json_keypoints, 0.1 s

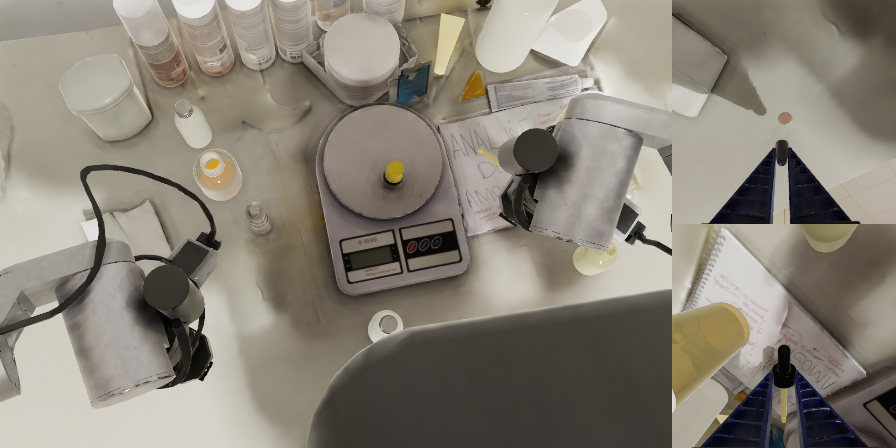R 344 -229 57, 20 -17 -96, -70 66 -27, 22. L 206 220 54, 0 2 -100, -60 -80 -2, 14. Camera 139 37 895, 21 -3 -98, -16 -99 0
{"right": {"points": [319.5, -208.7, 172.9, 358.4, -243.4, 62.8, 329.0, -215.5, 51.7]}, "left": {"points": [206.1, 217.4, 173.6, 196.3, 206.4, 53.4, 216.4, 233.4, 54.0]}}

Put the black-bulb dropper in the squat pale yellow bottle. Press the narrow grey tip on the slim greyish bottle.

{"right": {"points": [309.9, -211.4, 177.6, 345.2, -241.1, 66.4, 330.8, -228.6, 60.3]}, "left": {"points": [221.5, 204.4, 180.9, 216.3, 199.3, 60.8, 228.2, 215.4, 61.2]}}
